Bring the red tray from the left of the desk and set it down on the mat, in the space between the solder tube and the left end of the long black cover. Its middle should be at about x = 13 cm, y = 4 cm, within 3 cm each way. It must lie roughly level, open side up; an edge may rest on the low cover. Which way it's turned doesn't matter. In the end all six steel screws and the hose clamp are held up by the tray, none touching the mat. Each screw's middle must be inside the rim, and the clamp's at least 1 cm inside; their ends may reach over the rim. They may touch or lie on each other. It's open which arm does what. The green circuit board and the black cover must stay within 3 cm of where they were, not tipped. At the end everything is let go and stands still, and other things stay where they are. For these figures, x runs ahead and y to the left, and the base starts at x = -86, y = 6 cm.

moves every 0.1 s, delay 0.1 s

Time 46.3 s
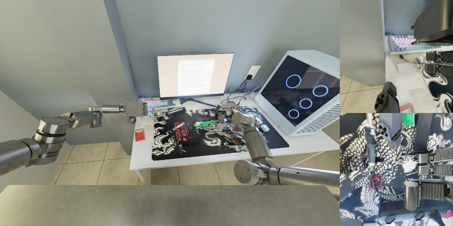C546 R605662391504598481458484411058e591612279 L455651388478590538582496557093e405582306 E500547

R498500501501502501500
Re492495503
Re493495503
R497500501
hold
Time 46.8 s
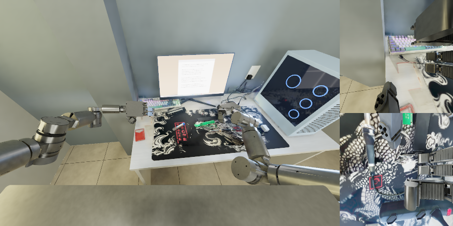C546 R605662392503598482456485411058e588610280 L455651388478590538582496557093e405582306 E500547

hold
hold
hold
hold
hold
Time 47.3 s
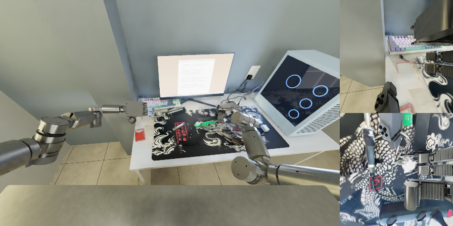C546 R605662392503598481456485412058e588610280 L455651388478590538582496557093e405582306 E500547

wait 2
R499501500
R499502501
R499503501
R499502501
R499502501
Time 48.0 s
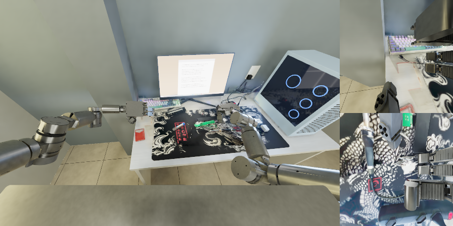C546 R604663392503598481456484411058e587610280 L455651388478590538582496557093e405582306 E500547

R500502500
R500502500
R500503500
R500503500
R500500500
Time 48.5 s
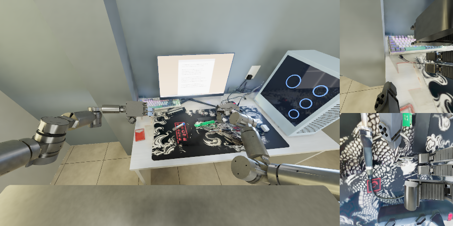C546 R604663392503598482456485411058e587610280 L455651388478590538582496557093e405582306 E500547

R500500500
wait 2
R500501497
R501501495
R501502495499500501500
R500502495
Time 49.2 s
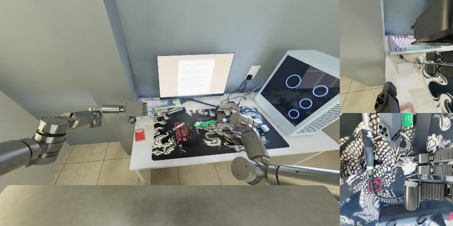C546 R604663392503598482456485411059e587610280 L455651388478590538582496557093e405582306 E500547

R500502496
R501502496499500501500
R501501496
R500501496
R500501497
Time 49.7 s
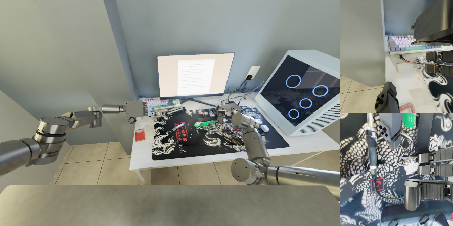C546 R605663390501598481456484411059e588611279 L455651388478590538582496557093e405582306 E500547

R501501497500500501500
R501501497
R500502497
R500501497499501500500
R500501497
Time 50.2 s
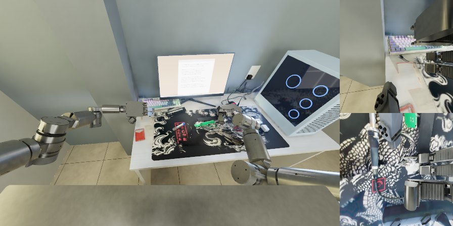C546 R605663389499598481456483412060e587612277 L455651388478590538582496557093e405582306 E500547

R500501497
R500501497
R501501497499500501500
R501501497
R501501497
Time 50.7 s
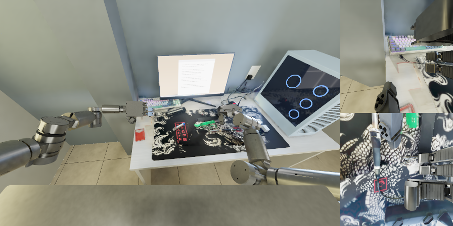C546 R605662388500598481456483412060e587612277 L455651388478590538582496557093e405582306 E500547

R500502497
R500502498
R500501499
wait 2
R500500500
hold
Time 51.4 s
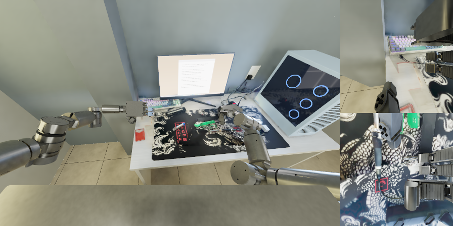C546 R605662387499598481456482412060e587613277 L455651388478590538582496557093e405582306 E500547

hold
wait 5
R500501498
R500501497
R501501497
R501502497
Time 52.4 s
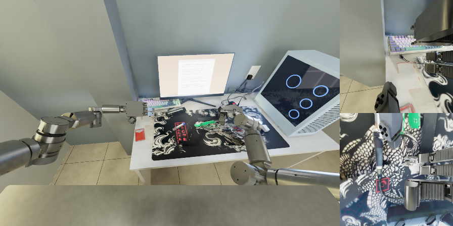C546 R606662386499598480456482412060e587613276 L455651388478590538582496557093e405582306 E500547

R500502497499500501500
R500501497
R501500498
R501501498
R500501497
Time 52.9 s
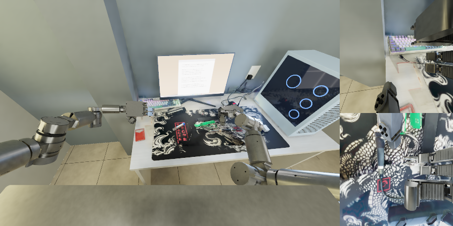C546 R606662385498598480456481412061e587613276 L455651388478590538582496557093e405582306 E500547

R500501497
R501501497
R501501497
R501501497499500501500
R501501497
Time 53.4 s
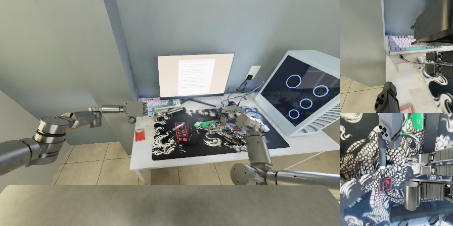C546 R606662384498598480456481412061e587614275 L455651388478590538582496557093e405582306 E500547

R500501498
R500501498
hold
hold
hold
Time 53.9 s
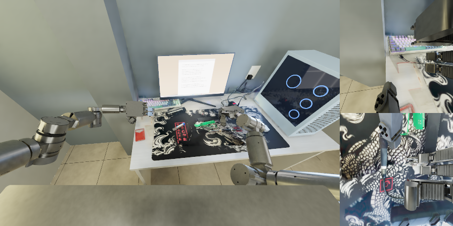C546 R606662384497598479456480412061e587614275 L455651388478590538582496557093e405582306 E500547

R500500500
hold
R500500500
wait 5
R500496502
R501492503
R501494504501500498500
R500498505501500496500
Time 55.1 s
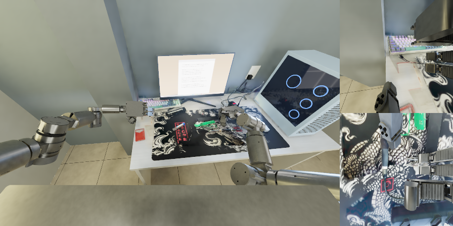C546 R607662383498597477456479413060e586613275 L455651388478590538582496557093e405582306 E500547

R500499505500500496500
R500500504
R500499504501500498500
R500500503501500497500
R500500503
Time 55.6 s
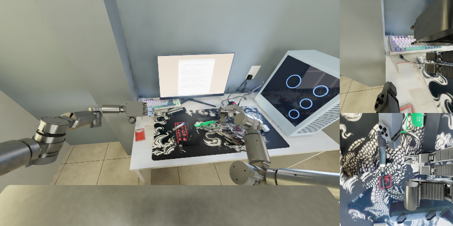C546 R607662385503598478455482413060e585612276 L455651388478590538582496557093e405582306 E500547

R500500502
R500499503501500498500
R500499503
R500499503500500498500
R501500503500500497500
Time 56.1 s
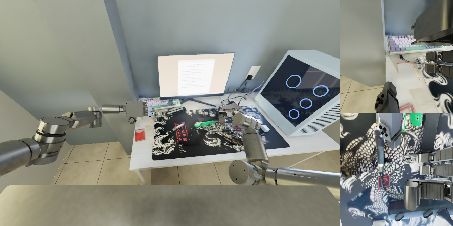C546 R607661386507597478455484412060e584612277 L455651388478590538582496557093e405582306 E500547

R500500503
R500500503501500498500
R500499503
R500499503500500498500
R500500502
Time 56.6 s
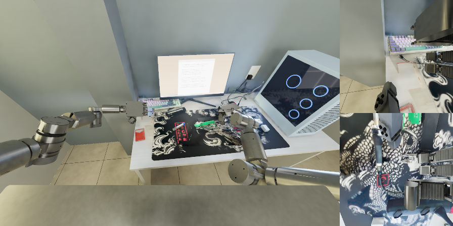C546 R607662388510597479454485412060e584611278 L455651388478590538582496557093e405582306 E500547

hold
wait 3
R500500501
R499501502
R499502502500501499500
R499502501
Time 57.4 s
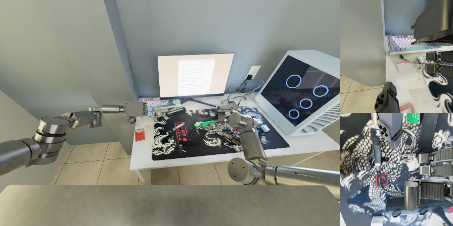C546 R606662388511597479454486412060e583610278 L455651388478590538582496557093e405582306 E500547

R498501501499500500500
R498501502
R499501502
R500502500
R500502500
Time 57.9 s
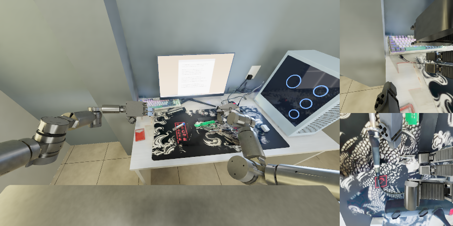C546 R605662389511597478454485413060e582609279 L455651388478590538582496557093e405582306 E500547

R499502500
R500502500
R500502500
R500503500
R500503500
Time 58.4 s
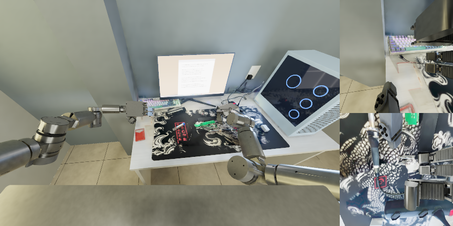C546 R605663389511597478454485413060e582609279 L455651388478590538582496557093e405582306 E500547

R500502500
R500500500
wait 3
R500501498
R501501496
R501501495
R501502495
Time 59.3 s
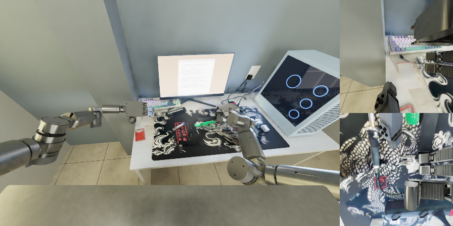C546 R605663388511597479453486413060e582609278 L455651388478590538582496557093e405582306 E500547

R500503496
R500503496499500500500
R501502496
R501501497
R500501497
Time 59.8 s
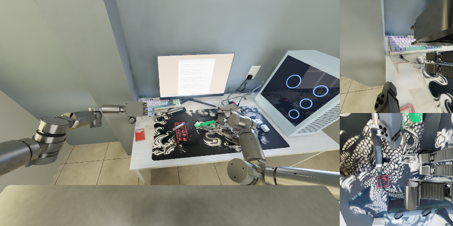C546 R606663387510597479453486413060e582610277 L455651388478590538582496557093e405582306 E500547

R500502497499500499500
R500502498
R500501498
R500501497
R500501496
